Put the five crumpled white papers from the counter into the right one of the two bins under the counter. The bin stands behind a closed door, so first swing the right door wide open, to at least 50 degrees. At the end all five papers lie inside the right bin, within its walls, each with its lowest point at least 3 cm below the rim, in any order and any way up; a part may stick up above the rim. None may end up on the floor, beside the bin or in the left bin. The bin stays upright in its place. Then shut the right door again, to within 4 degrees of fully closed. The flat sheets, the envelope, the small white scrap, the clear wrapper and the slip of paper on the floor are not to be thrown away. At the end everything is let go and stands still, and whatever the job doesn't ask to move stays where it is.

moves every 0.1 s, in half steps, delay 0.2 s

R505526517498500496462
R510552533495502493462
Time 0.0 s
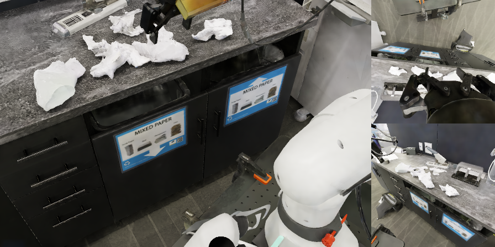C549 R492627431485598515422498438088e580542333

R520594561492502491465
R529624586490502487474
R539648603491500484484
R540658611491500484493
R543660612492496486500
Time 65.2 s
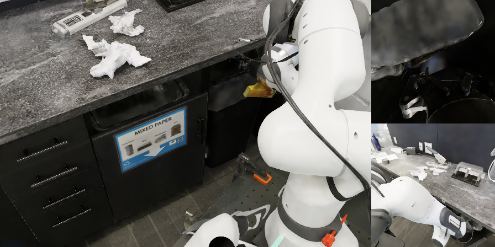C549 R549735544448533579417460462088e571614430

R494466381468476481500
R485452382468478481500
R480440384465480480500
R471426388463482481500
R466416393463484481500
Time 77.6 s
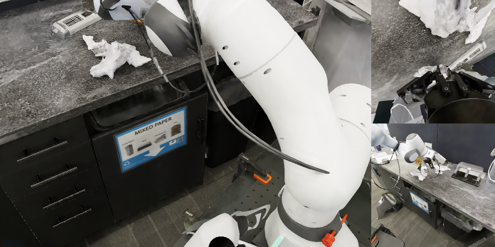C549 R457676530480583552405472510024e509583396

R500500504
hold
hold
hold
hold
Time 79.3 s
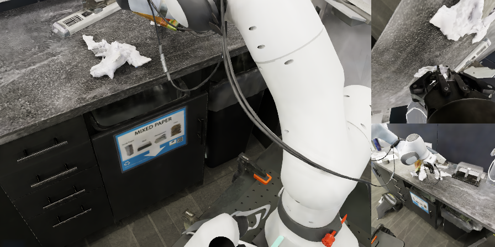C549 R475676523478586546408466520024e518571395

R670484371489520516490
R667488377493522514490
R665494382494522511490
R657502390495520509490
R649510397496520506490
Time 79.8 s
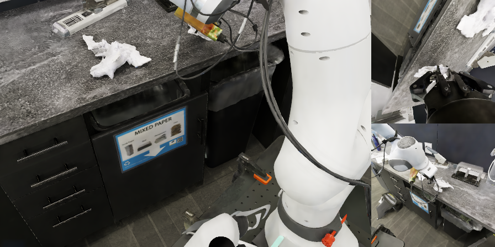C549 R510674506476587544416459536024e538554388

R634522406495516504490
R622534416496514502490
R607554429494510501490
R596570440493506499490
R577594457494498501490
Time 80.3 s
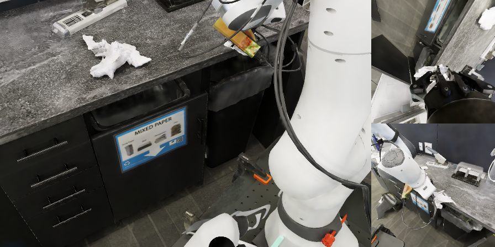C549 R537679494480587545421458545024e548549385

R565616474494492501490
R549634496497486503490
R537644521499484503490
R523644542506482504490
R514640557511480504490
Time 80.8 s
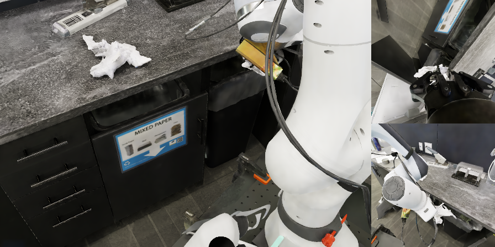C549 R551695488478588542419459543024e549554393

R502638575519478503490
R497636589523476503490
R486630609532476503490
R480628620537476504490
R478610623538478503490
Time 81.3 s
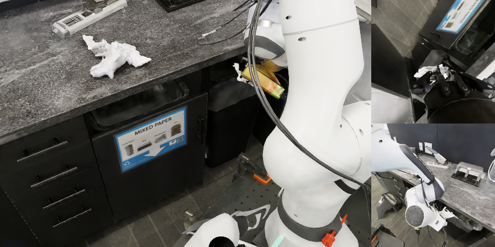C549 R551719498468583545416453526024e546572412

R476594620537482504490
R474572616534486503490
R470554611534490503490
R469540608532492503490
R467532604532492503490
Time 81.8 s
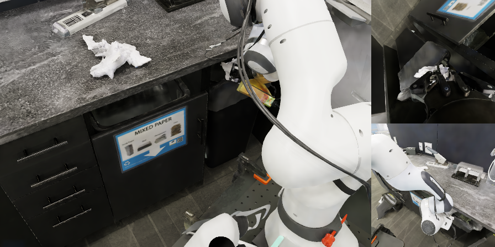C549 R545736517458572555415447504024e545594424

R466526598529494502490
R467522593529494502490
R472518580526496504490
R477516567521498504490
R489512544516500502540
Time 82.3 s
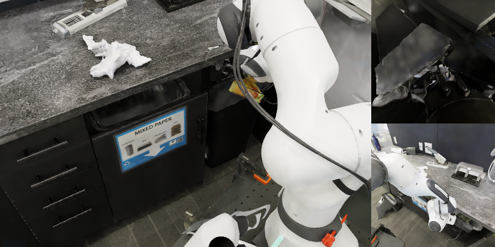C549 R537742536452558565417446488024e545611428

R497506528510500502540
R500502515507502501540
R502498510505502502540
R501498506504502500540
R502498504503502501538
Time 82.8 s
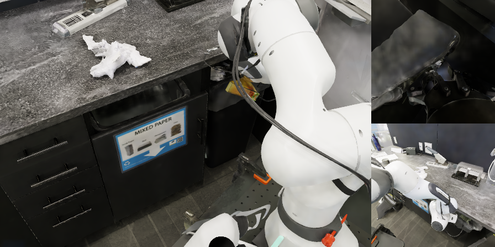C549 R534743542450554568418446483046e546618429

R501500502503502501529
R500500500503500501520
R500500500500500500511
hold
hold
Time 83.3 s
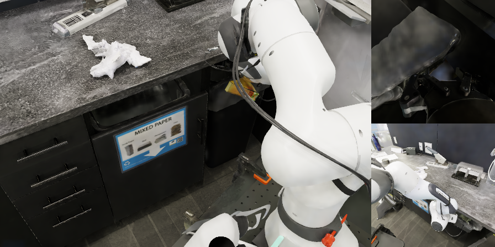C549 R534743543451552570418446483087e546619429

hold
hold
hold
hold
hold
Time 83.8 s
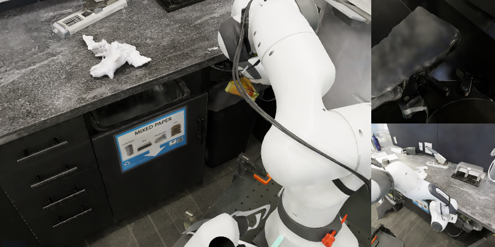C549 R534743543451552570418446482088e546619429

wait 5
R505498472494500501500
R511496445487500501500
R515494419481498502500
R513486400479498503500
R507474392477496503500
R502466385478496505500
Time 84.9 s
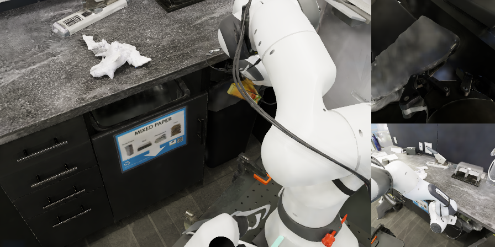C549 R536745539451555568418445485088e546617429

R496460382476494506500
R490454378477494508500
R482446375475494509500
R477438373474492509500
R465428371473490512500
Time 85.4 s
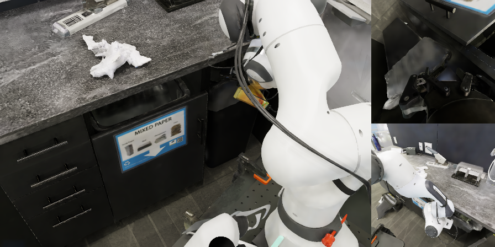C549 R540743522450564559418443493088e546603427

R455418371473490512500
R441408375471488513500
R431400377471486515500
R422392386471484515500
R416388393473484512500
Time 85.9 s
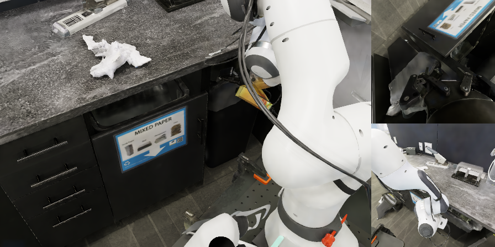C549 R536735505446570547421439498088e545589422

R410388404474482511500
R407388412474480511500
R404390424475478509500
R403392433476478506500
R399396444477478503500
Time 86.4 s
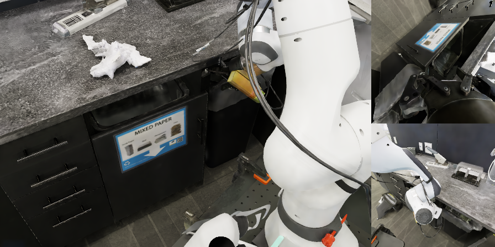C549 R519716490436572526425433501088e544572411

R397400449479476503500
R394404457481476502500
R394406463482476499500
R392410473486474497500
R391412480487474495500
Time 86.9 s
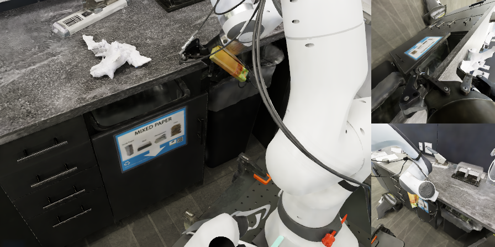C549 R500698484433574508426433498088e542562401

R391414486490474493500
R392416488492474491500
R389416490493474490500
R387416491494474487500
R396422491496476486500
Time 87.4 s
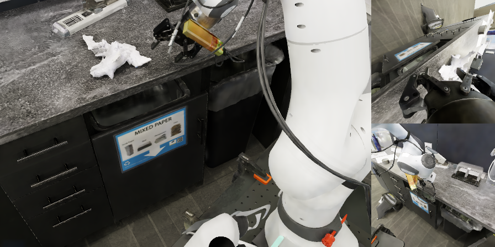C549 R482684483436577495424436490088e539559396

R405428492498478486500
R424444492497482488500
R440456492498484490500
R466478493497488493500
R484494494496492495500
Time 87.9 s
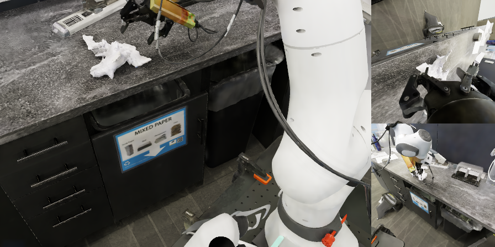C549 R460667484444582487421442479088e534558393

R497506493494494496500
R500510491494496496500
R500510491494496496500
R500508491494496496500
R499504494497496497500
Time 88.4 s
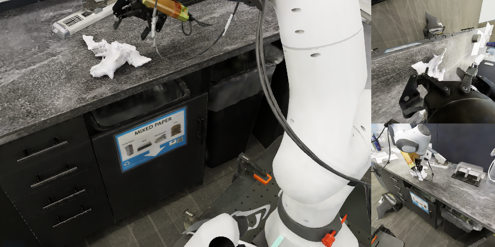C549 R457665484445583486421444476088e533559392

hold
hold
hold
hold
hold
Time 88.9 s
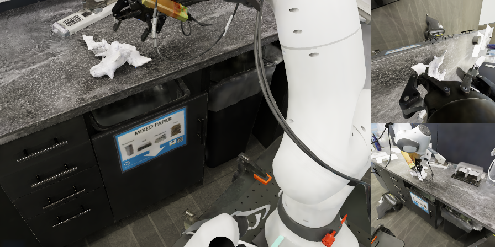C549 R457666483447583484420445476088e532560393

R485532491500502500500
R470564482500506500500
R454586479
R444594481501506502500
R448578486502506504500
R456556495504504505500
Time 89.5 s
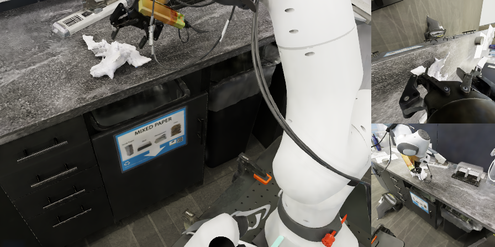C549 R455671481448584483420445477088e531561394

R469528505507504506500
R478508510507504506500
R484498509507504506460
R486496508505504507460
R488496507505504507460
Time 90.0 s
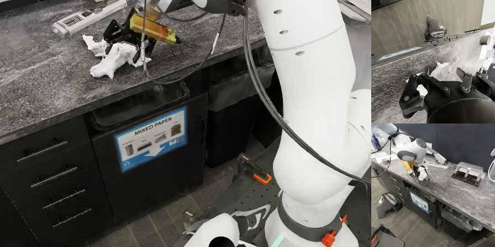C549 R450683478449584482419446478088e526566397

R489498505505504507460
R491500504506502504460
R496502500503500503460
R498504496503500501460
R502504495500500500462
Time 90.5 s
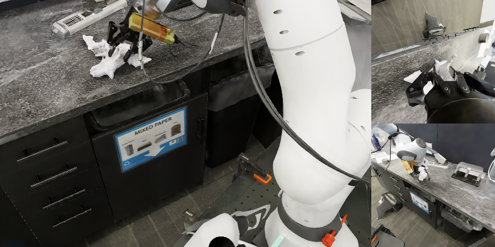C549 R448682480447583484420444479048e526566397

R505502496500500500471
R503500497500500500479
R503500497500500500484
R503500497500500500484
R503500497500500500484
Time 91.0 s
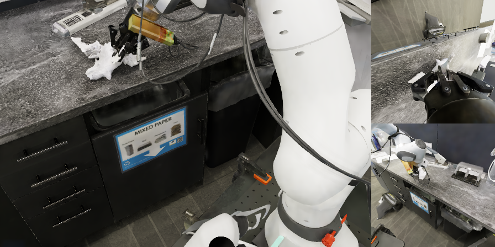C549 R447682479446583485420444478016e526566397

R503500497
R503500497
R503500497
R503500497
R505482496
R505466496
R506440493
R506418493
R507410490
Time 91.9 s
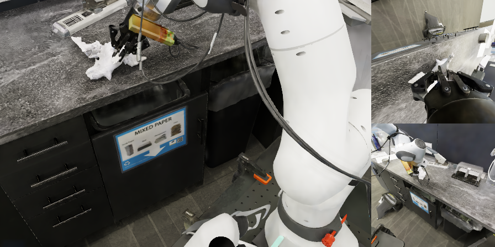C549 R448682479446583485420444478016e526566396

R510412487
R511438486496498495490
R512462488495498493490
R510482489495498493490
R509492492495500493490
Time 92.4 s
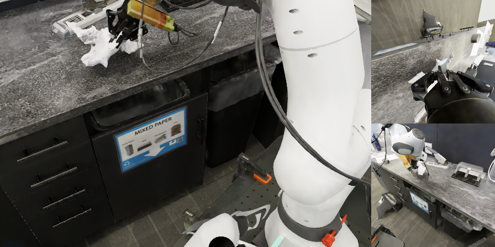C549 R447669479444582487421443477016e530560392

R507494495493500494490
R507492497495500493490
R504490498496500495490
R501488502
R497492503
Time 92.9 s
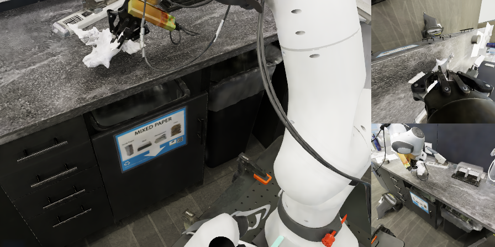C549 R449668477446583486420444478016e531559391

R495496504
R497500503
R497504503
R497504503
R499504503
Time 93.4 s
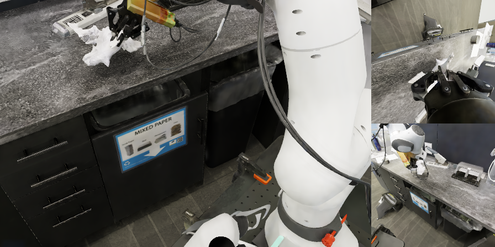C549 R449666477446583485420444478016e531559391

R499504503
R499504503
R499504503
R499504503
R499504503
R499502503
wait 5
R538504501499508507490
R572508501496518515490
R626514499496532526490
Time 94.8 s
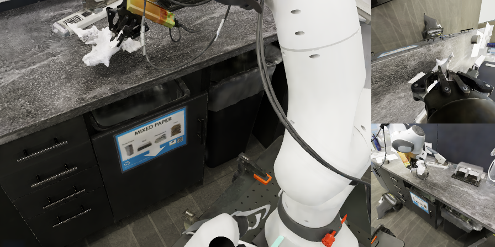C549 R449667478447583485420445478016e531559391

R666512495499544533490
R688508485504550533490
R691504473506554533490
R676502464510552528490
R663504459511552526490
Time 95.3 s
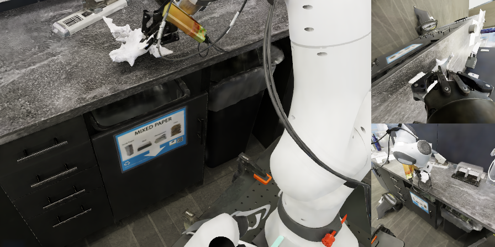C549 R472672482433574496426433498016e540555391

R649508457511550521490
R641512458512550517490
R635516460512552512490
R634520463511552510490
R634524463510554509490
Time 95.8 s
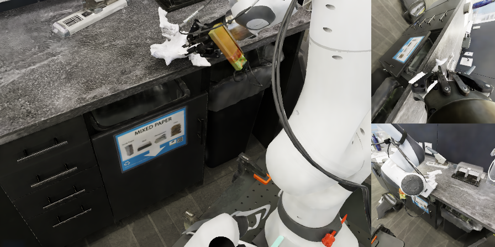C549 R502675480424561522441421516016e551549386

R634528463510556509490
R634532463510558507490
R634536463509558505490
R633544466508560503490
R635550469505562502490
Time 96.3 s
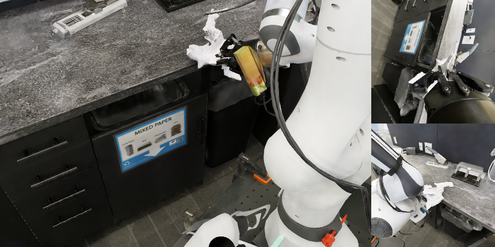C549 R526682477433555550454417531016e557547384

R627566477502558499490
R617582484498554496490
R598602501494546492490
R582616512490538491490
R563628534489528490490
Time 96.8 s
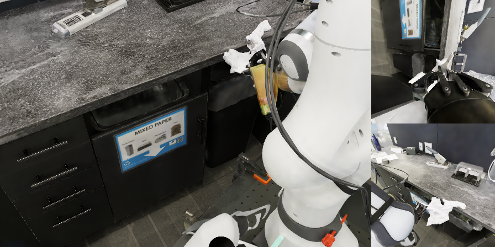C549 R549691476454552572470415543015e559550389

R550636550488522488490
R532638567491512484490
R518636575495506483490
R504626583500498480490
R495616589504492479490
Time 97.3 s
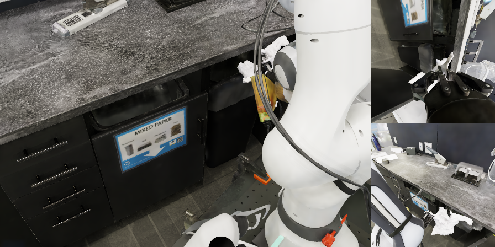C549 R558710485467557576473418550015e553563405

R487602600509486476490
R479592607513482475490
R472586615517478473490
R465586620518476472490e485620550
R461580620518476472490e489618544
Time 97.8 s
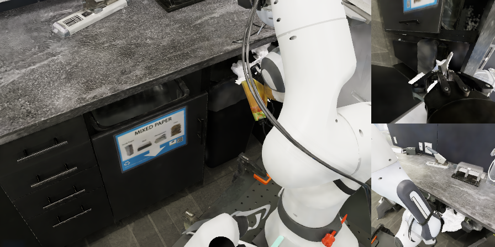C549 R555725505466555576460418542015e547582419

R463574615518478472490
R469566603516482476490
R474558594514484477490
R476550585512486477490
R475546578510486478490e512582517
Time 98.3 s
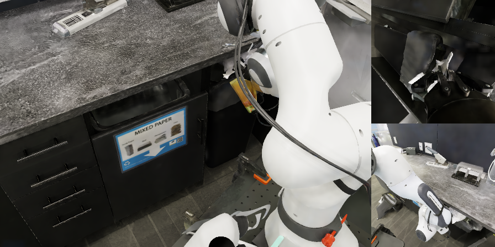C549 R545734527459548577445419521015e544601426

R476542574510486478490e515578515
R477540573511488480490
R484536564510492483490
R489534555508494483490
R500530535503496488540
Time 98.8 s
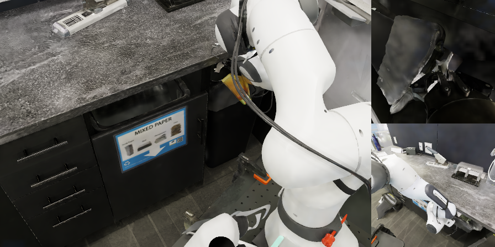C549 R538737541455545577437423508015e544613428

R511524519500500489540e522530506
R518520507499502492540
R522518501497504493540
R523516499498506495540
R520516496497506493540
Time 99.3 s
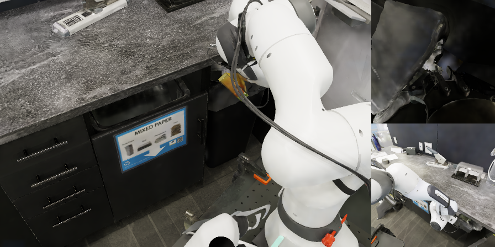C549 R534740548453544576434425501034e545621428

R513514494498504495537
R507508497498502496528
R504504498499500498519
R502502499500500500510
hold
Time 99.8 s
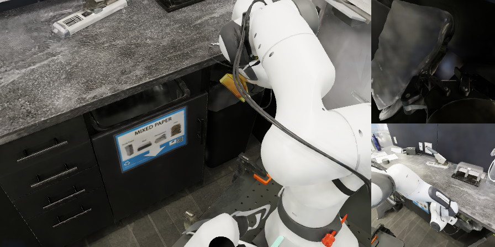C549 R536741548455546577432427504078e547621429

hold
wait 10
R516512486488512497500
R534524472475526493500
R545532454464536492500
R547526442459544492500
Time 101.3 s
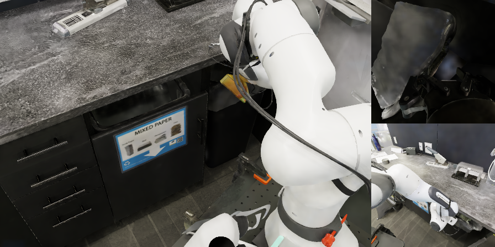C549 R538743547458548577431428507088e547621429

R545516432457546492500
R543510424458548494500
R545506419458548494500
R548504416458546494500
R552502414458542494500
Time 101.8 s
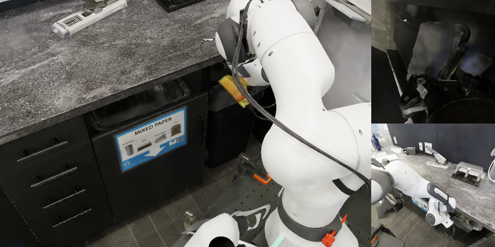C549 R548751537480569569431440541088e545619428

R554500413459538496500
R561498419462528497500
R567494423465520500500
R566490436472508506500
R564486446478498510500
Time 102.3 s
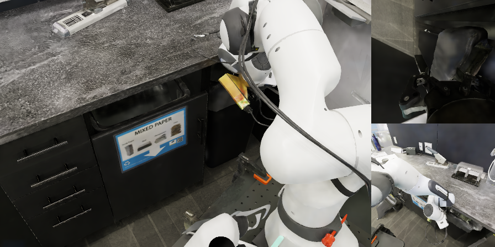C549 R557755522498586551440459568088e550617429

R556484454489484514500
R546482456496472517500
R539482455508462518500
R534478452518456521500e609430465
R528468450531444521500e589412459
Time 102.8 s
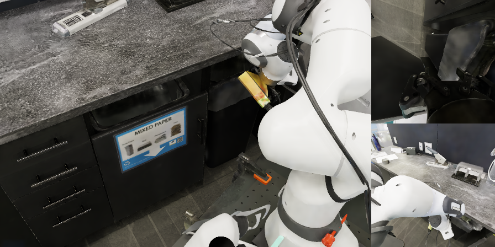C549 R571753517491590543438461568088e577614429

R524454439537436519500
R527436432537432510500
R534422428537434504500
R538420427533434494500
R538422427530436489500
